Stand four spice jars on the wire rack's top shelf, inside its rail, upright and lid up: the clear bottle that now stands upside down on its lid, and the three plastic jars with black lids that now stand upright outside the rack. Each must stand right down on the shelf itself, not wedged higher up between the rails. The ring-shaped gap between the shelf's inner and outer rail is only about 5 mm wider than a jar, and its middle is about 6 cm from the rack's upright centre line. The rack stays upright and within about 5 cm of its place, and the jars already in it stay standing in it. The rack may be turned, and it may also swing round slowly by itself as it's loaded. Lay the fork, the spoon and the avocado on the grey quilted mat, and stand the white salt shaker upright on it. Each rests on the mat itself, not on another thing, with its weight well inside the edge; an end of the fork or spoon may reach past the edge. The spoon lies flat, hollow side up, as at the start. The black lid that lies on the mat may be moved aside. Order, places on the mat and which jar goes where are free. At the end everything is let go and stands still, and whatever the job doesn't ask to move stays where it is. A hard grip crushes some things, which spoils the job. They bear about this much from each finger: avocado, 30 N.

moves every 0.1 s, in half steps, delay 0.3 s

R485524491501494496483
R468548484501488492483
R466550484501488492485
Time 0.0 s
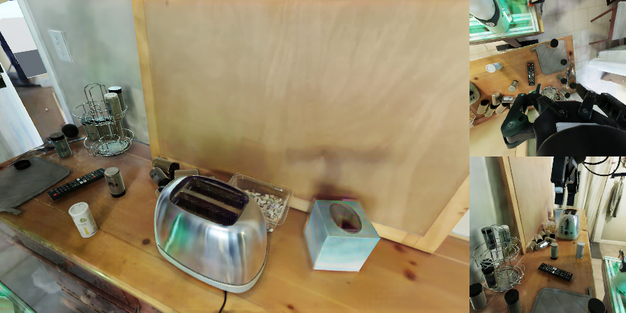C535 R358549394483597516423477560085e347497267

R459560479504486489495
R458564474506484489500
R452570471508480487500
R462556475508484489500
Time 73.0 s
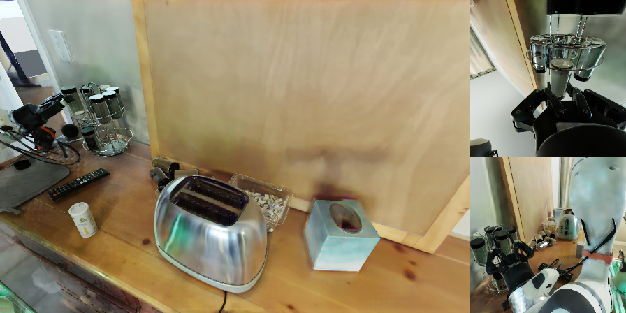C535 R369572443582458539457501590042e356511357

R499514506
R499514506
R499514506e509518520
R499514508e511520520
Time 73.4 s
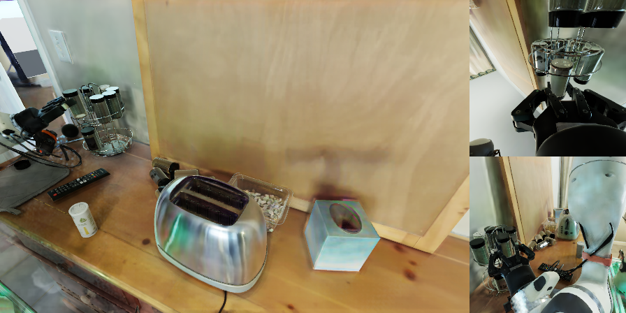C535 R369575442582458540457501590042e356512359

R499514508
R501518508
R503518509
R503516509
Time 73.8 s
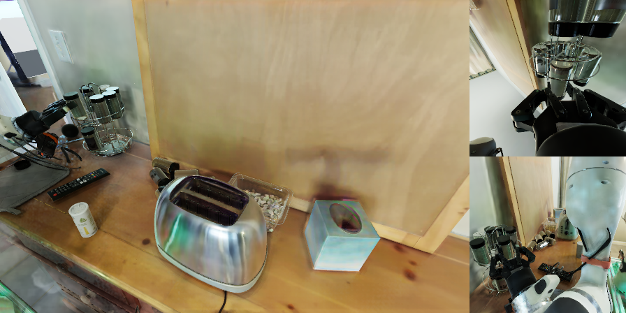C535 R369577442581457540457502590042e356514361

R503516509
R503516509
R503516509
R503516509
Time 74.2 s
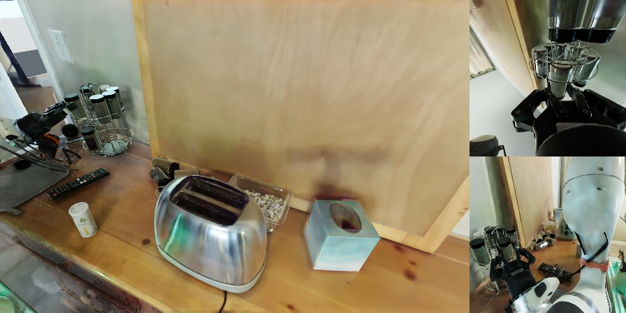C535 R369578442581456539457501590042e356515362

R503516507
R500500500500500500490
R500500500
hold
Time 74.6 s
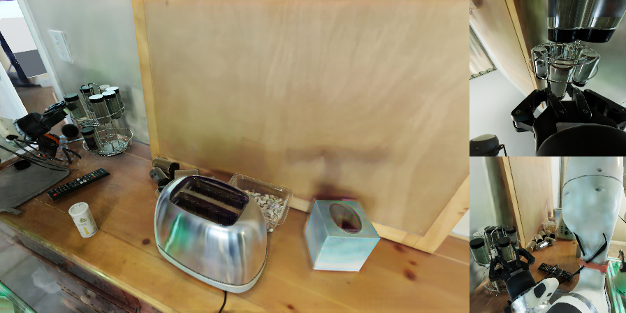C535 R368578443581456538457500590042e356516362

hold
hold
hold
R502500500500500502514
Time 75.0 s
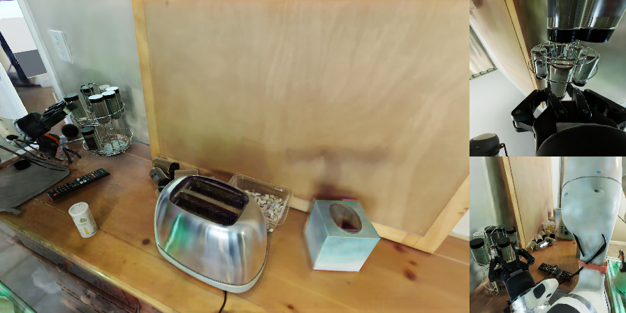C535 R368578443581456538457500590042e356516363

R502500500500500500513
R500500500500500500513
R500498500500500500508
R498494500
R498488500
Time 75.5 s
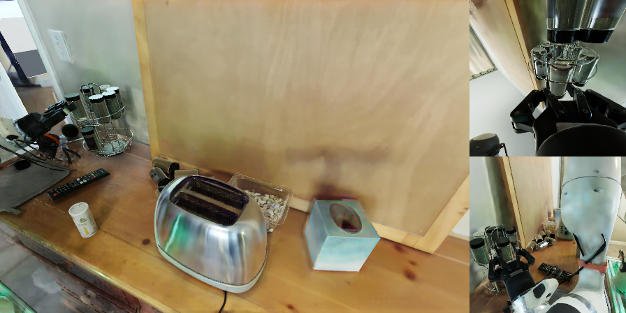C535 R369579443581457539457501590055e357517363

R498488500
R500488500
R500490498
R500492498
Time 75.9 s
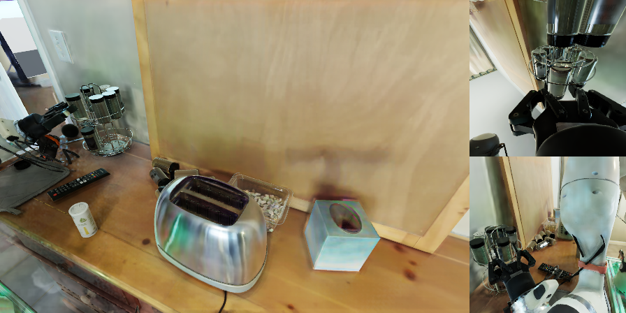C535 R368579443581457539457500590055e357517363

R500492498
R476482486
R452470475
R450472473
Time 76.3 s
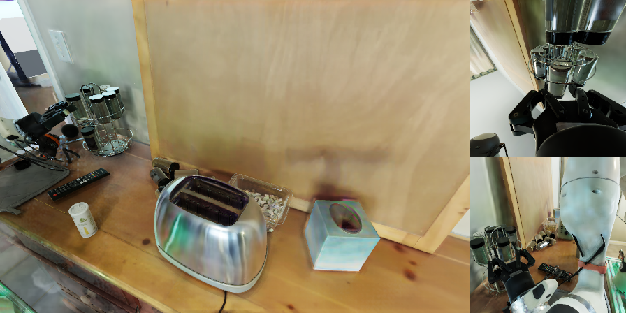C535 R368578443582456538457500590055e356516363

R440472469489494506525
R435472464478490512525
R448480471468482519523
R463488477461476526513
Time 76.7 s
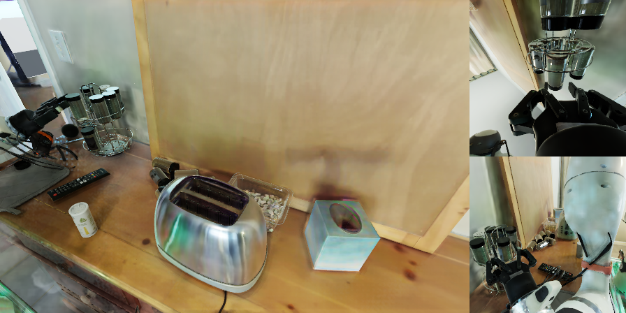C535 R362574442581457539456498590057e356514360

R484492485459472527500
R497496485459472527500
R501498484459472525500
R499500482459472525500
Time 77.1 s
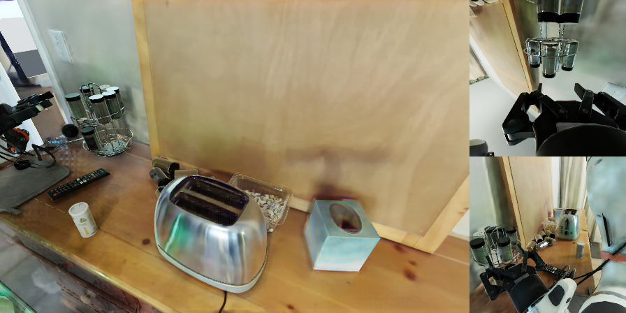C535 R352573441580474553446504584080e355505350

R496500479461470526500
R492496476461470526500
R492492474463472524500
R490490474463472524500
